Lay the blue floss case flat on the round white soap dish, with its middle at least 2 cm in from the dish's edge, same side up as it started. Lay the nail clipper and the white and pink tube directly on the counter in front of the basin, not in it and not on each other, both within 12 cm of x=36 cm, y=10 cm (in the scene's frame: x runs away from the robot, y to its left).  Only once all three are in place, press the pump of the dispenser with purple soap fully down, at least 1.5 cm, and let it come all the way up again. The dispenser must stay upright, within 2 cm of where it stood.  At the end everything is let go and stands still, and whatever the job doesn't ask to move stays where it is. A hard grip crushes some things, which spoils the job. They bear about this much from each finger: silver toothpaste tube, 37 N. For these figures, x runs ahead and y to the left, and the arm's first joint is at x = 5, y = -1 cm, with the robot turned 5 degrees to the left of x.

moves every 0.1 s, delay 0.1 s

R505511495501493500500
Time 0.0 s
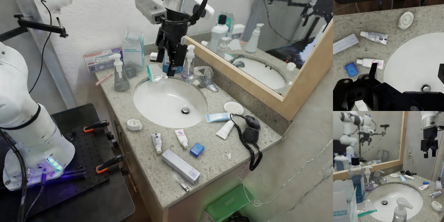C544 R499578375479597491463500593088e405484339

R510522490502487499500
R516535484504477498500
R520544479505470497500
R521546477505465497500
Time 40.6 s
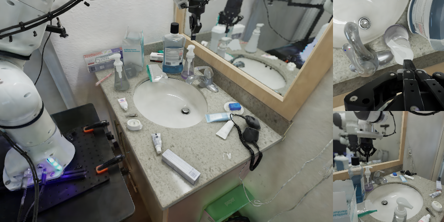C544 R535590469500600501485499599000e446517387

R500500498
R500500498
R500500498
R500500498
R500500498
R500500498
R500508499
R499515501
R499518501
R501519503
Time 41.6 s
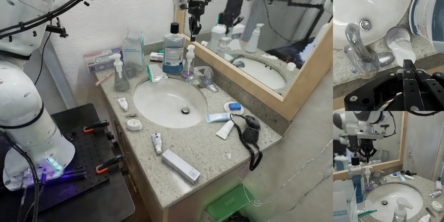C544 R534592468499600500485500599000e446517387

R503517505
R503516505
R504518505
R503521505
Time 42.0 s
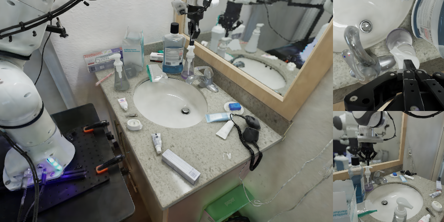C544 R534597467498600499485501599000e446517387

R503523505
R502529504
R501535503
R500540502
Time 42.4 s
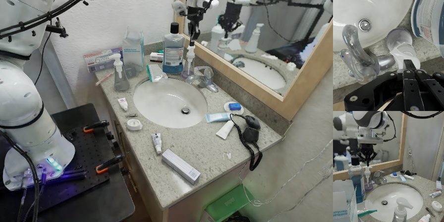C544 R534598468500600500485500599000e446517387

R500545502
R499549501
R499552501
R499556501
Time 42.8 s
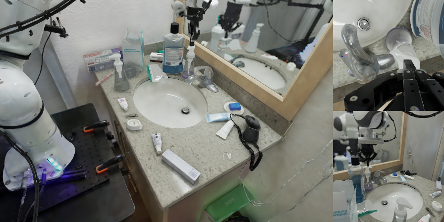C544 R534598468501600501485499599000e445516386

R499559501
R498560501
R498561500
R498562500
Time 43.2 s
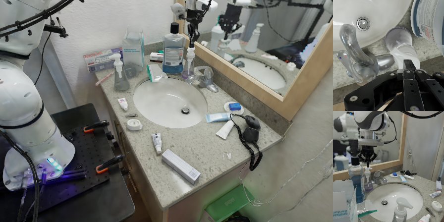C544 R534600468501600502485498599000e445515386

R498563500
R498564500
R497567499
R497570499498499502500
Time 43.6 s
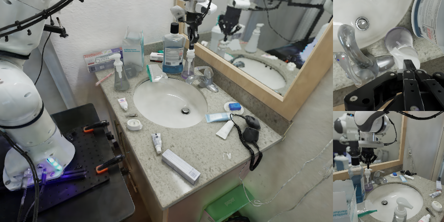C544 R534602468502600502485498599000e445515386

R496575498498499502500
R496581498497499502500
R496581498497499502500
R496582498497499502500
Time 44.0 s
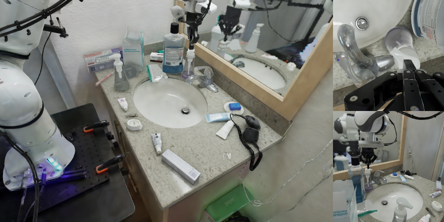C544 R534602468502600502485498599000e445515386

R497574499497499502500
R497567499497499502500
R498558500497499502500
R498550500497499502500
R499543501497499502500
R499536501497499502500
R500530502497500502500
R500524502497500502500
R501520502497500502500
R501517503498500502500
R501516503
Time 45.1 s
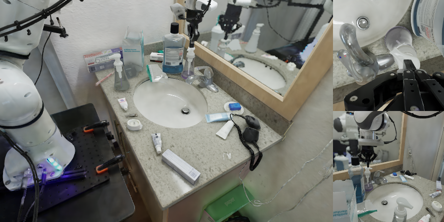C544 R534599468502600502484498599000e445515386

R502514503
R502509504
R503501504
R503490504
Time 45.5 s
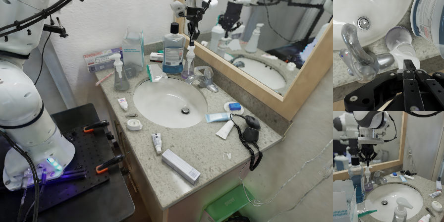C544 R534597468501600501484499599000e445515386

R504479505
R503469502
R501464499
R493468487500500500524
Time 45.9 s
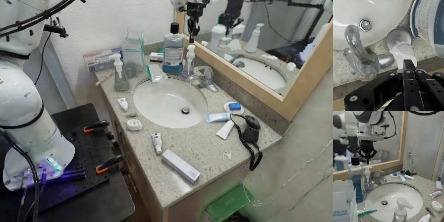C544 R533592468500600500484500599000e445515386

R486472477500500500524
R479478467500500500540
R473483460500500500540
R473487460500500500540
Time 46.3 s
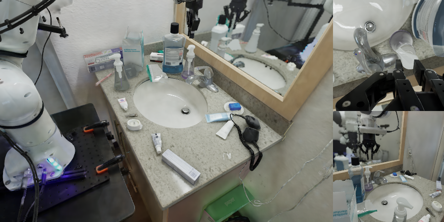C544 R530584463500600499484501599028e442509382

R475489464501500499540
R483494475502500499540
R490497485502500499536
R497500492502500498527
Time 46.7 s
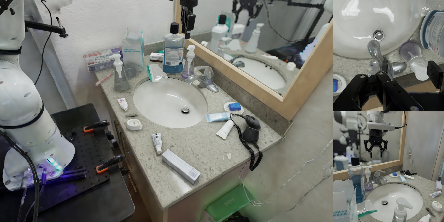C544 R523581454499600498485501599066e435501375

R501501497502499498517
R503501499502499498508
R504500500
R503499500
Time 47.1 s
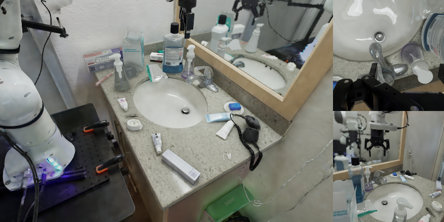C544 R522581453499600499485501599088e434499373

R502498499
R501498499
hold
hold
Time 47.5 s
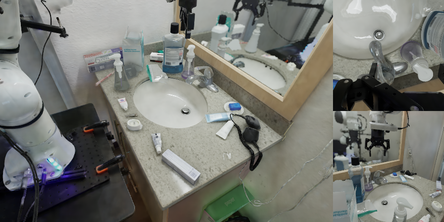C544 R523581452500600500485500599088e433499373

hold
R500501502
hold
hold
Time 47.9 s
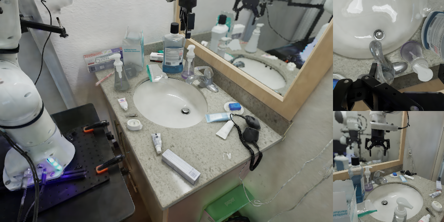C544 R523581452500600500484500599088e433498372

hold
hold
hold
hold
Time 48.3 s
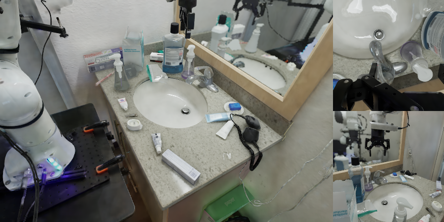C544 R523581452500600500484500599088e433498372

hold
hold
hold
hold
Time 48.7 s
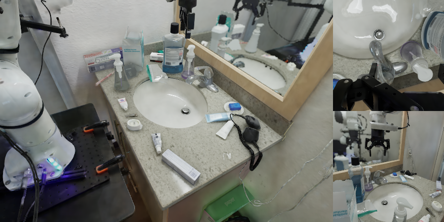C544 R523581452500600500484500599088e433498372

hold
hold
hold
hold
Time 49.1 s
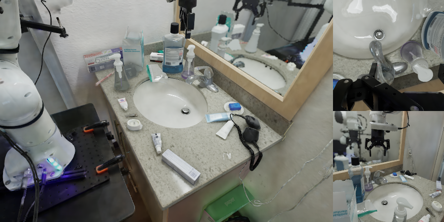C544 R523581452500600500484500599088e433498372

done
